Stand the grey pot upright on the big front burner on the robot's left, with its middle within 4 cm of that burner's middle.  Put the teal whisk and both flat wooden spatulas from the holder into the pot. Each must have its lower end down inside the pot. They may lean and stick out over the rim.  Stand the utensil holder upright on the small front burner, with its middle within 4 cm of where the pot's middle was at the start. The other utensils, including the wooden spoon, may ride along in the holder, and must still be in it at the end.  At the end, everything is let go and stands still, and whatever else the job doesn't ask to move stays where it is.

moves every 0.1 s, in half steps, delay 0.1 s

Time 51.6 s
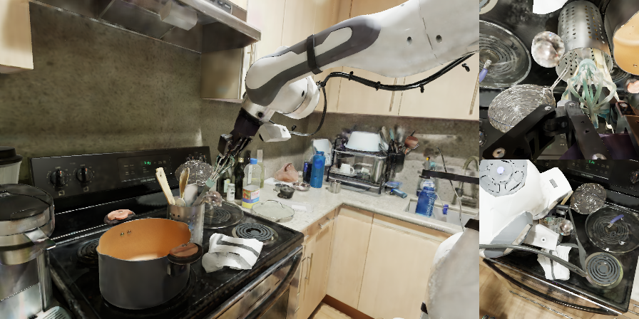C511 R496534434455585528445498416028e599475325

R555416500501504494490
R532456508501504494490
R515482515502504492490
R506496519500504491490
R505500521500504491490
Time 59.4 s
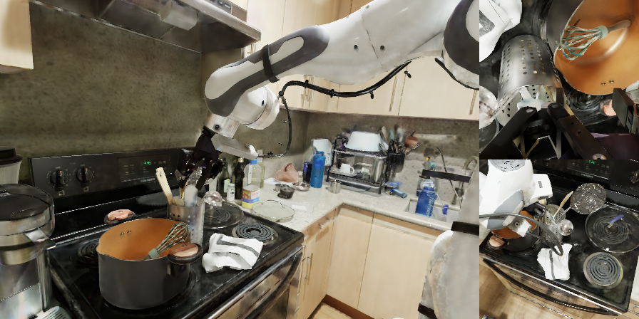C511 R470555419465593510426479436054e582475337

R432474541535558460500
R421480537541558463500
R416486536546558466500
R416496536551556469500
R415502536555556471500
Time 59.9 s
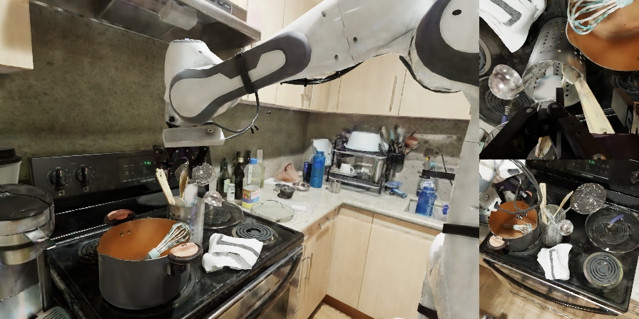C511 R462550422497591541408514464054e570478340

R415506536558554472500
R413508535560552473500
R412512532561548476500
R413516530562546479500
R418518528558540481500
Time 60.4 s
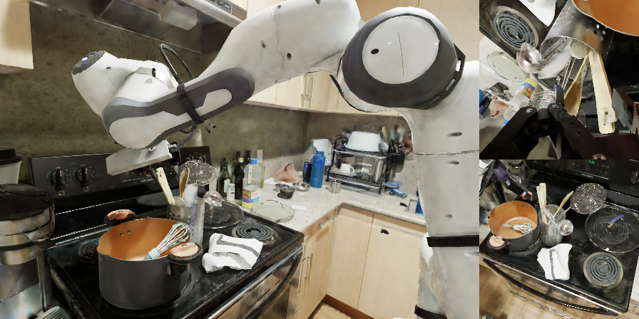C511 R453550425530568567408538503054e547489344

R424518527552536483500
R435514524542528489500
R444510520534522491500
R457504516523514496500
R466500511516508500500
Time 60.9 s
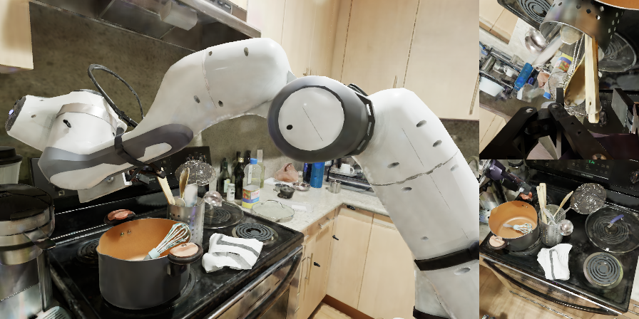C511 R446553428548547574415544528054e528504344

R473498508510504503500
R479498505508502502500
R482500504506500501500
R483504502506500501500
R485508503
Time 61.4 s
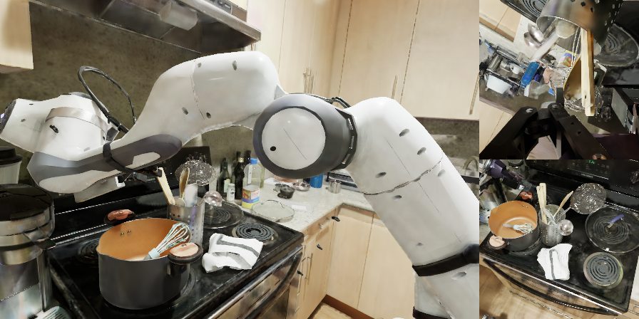C511 R444552428549546574415542530054e524509345

R490508501
R495504502
hold
hold
R503496499
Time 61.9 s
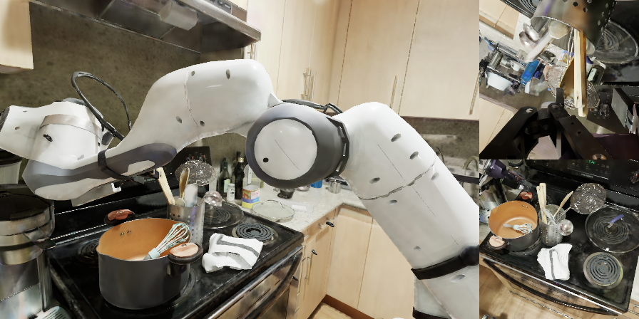C511 R442553429549544575415542532054e523512344

hold
hold
hold
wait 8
R515510518498496499500
R528520536497494501500
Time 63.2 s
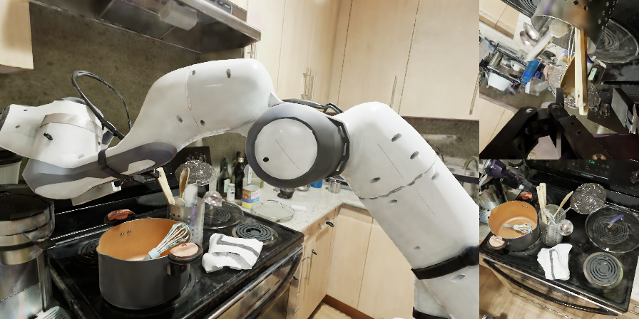C511 R443553429549544575415542532054e524510345

R538532560499492502500
R546538575500494504500
R542534569501494503500
R535530558
R518518535
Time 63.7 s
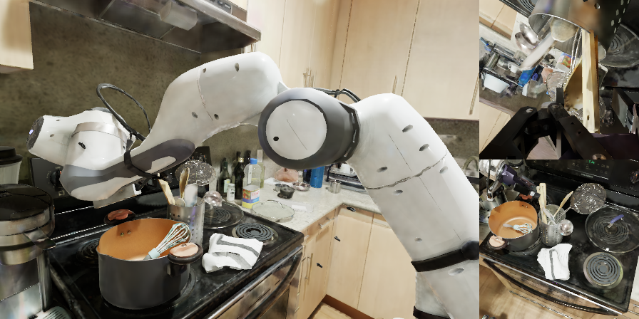C511 R451559440549545575415542530054e528506348

R504510518
R496502507
R493498505
R490498506503496504460
R490498506503496504460
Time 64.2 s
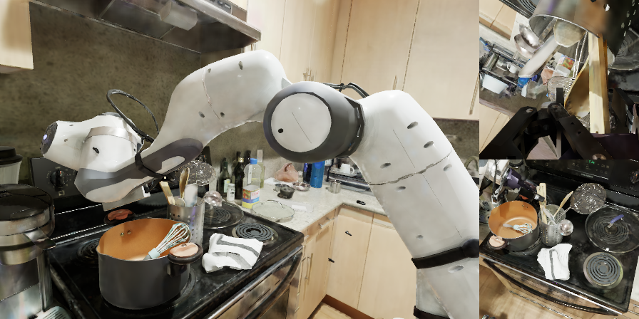C511 R452560441548545576414542529050e530504349

R491498504501496503460
R494500503502498501460
R496500503500500500470
R499500502500500500479
R499500502500500500489
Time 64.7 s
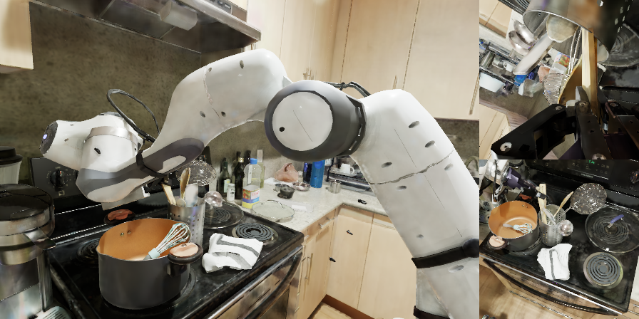C511 R451560441546545577413541528011e530504349

R499500502500500500489
R494476503499500502489
R486452504500500504490
R482422504501500507490
R477402504501500507490
R485388503500500509490
